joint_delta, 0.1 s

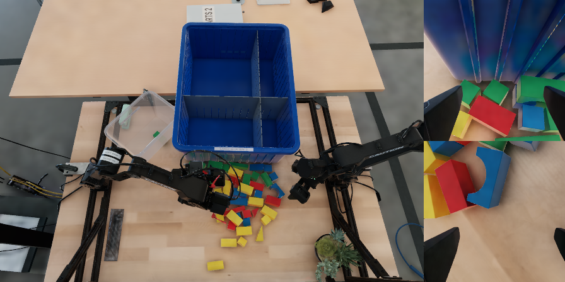R joints 10 44 18 -39 -7 54, -52 -288 51, -20 38 -90, 70 -59 -40, 80. L joints -15 124 91 -68 -50 -109, 28 66 97, 77 -8 -63, -5 -100 6, 70. Camera -304 22 1037, 42 0 -91, -2 -100 -1

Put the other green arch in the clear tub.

L498553544515476534501
